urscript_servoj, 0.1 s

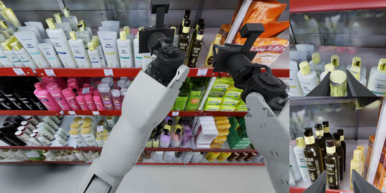R joints -19 -27 14 131 -46 -43 -36, 604 -175 807, 99 11 1, 11 -99 -4, 36. L joints 32 2 -30 -118 27 54 -59, 641 58 849, 98 21 -1, 21 -98 -3, 21. Torso joints -345. Base. Camera 157 62 1042, 68 2 -73, 2 -100 -1
servoj([-0.3244, -0.4726, 0.2513, 2.2830, -0.8105, -0.7524, -0.6306]) # right
rq_move(154) # right
servoj([0.5575, 0.0401, -0.5163, -2.0576, 0.4756, 0.9443, -1.0285]) # left
rq_move(196) # left
set_torso([-0.345])
set_base([0.000, 0.000, 0.0000])

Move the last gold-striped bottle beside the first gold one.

servoj([-0.2999, -0.5431, 0.2271, 2.2961, -0.8914, -0.7115, -0.6255]) # right
rq_move(153) # right
servoj([0.5495, -0.0392, -0.5157, -2.0252, 0.3502, 0.9458, -0.9836]) # left
rq_move(228) # left
set_base([0.000, 0.000, -0.0002])
